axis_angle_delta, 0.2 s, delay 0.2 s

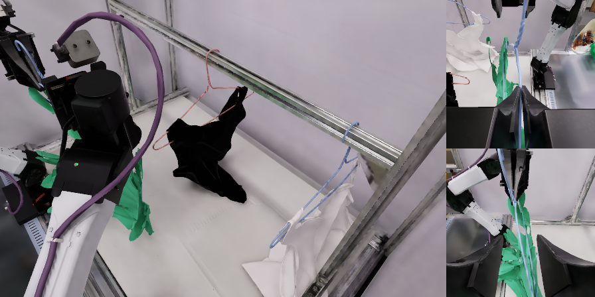R 126 -33 517, -4 99 10, 100 4 0, 45. L 107 120 481, 3 -100 4, -100 -3 1, 3. Camera 16 -552 820, 52 52 -68, 73 -68 4

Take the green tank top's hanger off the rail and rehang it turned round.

right position: 0.2 0.0 -0.3; rotation: -0.47 0.70 -0.54 1.2; gripper: 4.4
left position: 1.3 -0.3 -0.2; rotation: -0.47 0.62 -0.63 0.4; gripper: 0.0
